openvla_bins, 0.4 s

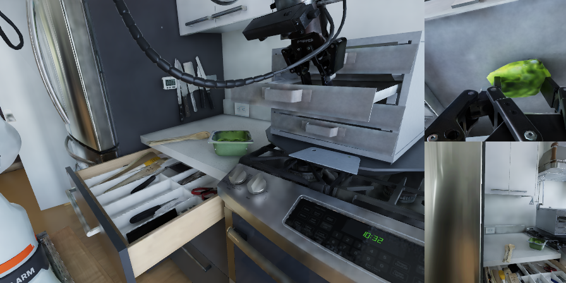R 230 -121 479, 39 80 45, -42 -28 86, 50. Camera 339, -7 -94 -33

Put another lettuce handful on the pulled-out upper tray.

129 127 128 128 128 128 145
